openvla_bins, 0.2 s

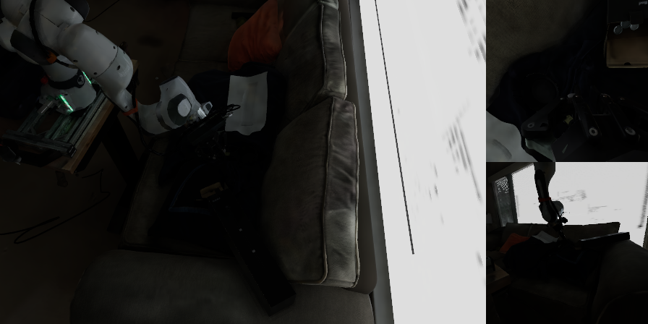R -80 -17 1320, 47 72 51, -81 58 -6, 22. Camera 1269, 0 -54 -84

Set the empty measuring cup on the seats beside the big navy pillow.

133 122 135 142 128 123 61
